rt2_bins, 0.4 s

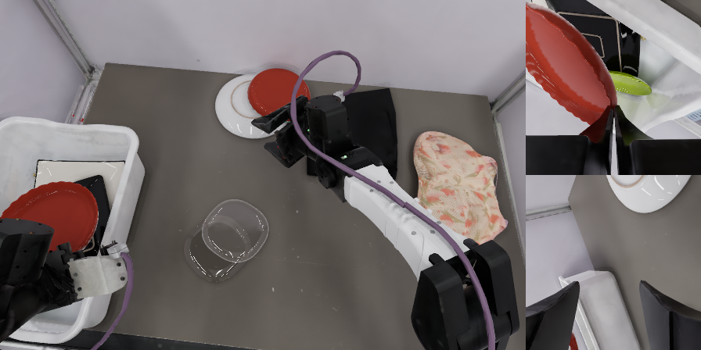R 507 36 146, 63 56 -54, -33 -44 -84, 64. L 168 346 232, 41 17 -90, -83 -33 -44, 3. Camera 124 4 770, 41 4 -91, 10 -99 1

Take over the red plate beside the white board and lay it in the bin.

0 151 114 105 134 109 99 73 117 143 109 124 134 161 254
